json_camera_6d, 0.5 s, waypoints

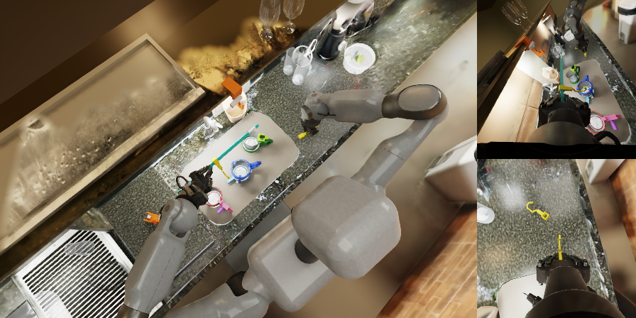R 332 -127 1322, 10 23 97, 49 83 -25, 12. L -107 29 1020, 23 -50 84, 59 76 29, 12. Camera 1272, 0 -29 -96
{"right": {"position": [0.332, -0.127, 1.322], "rotation": [0.864, -0.503, 0.033, 0.494, 0.833, -0.250], "gripper": 0.012}, "left": {"position": [-0.107, 0.029, 1.020], "rotation": [0.776, -0.424, -0.467, 0.587, 0.756, 0.289], "gripper": 0.012}}

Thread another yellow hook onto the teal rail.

{"right": {"position": [0.311, -0.132, 1.320], "rotation": [0.873, -0.484, 0.062, 0.486, 0.851, -0.202], "gripper": 0.000}, "left": {"position": [-0.107, 0.029, 1.020], "rotation": [0.776, -0.423, -0.469, 0.587, 0.756, 0.289], "gripper": 0.000}}
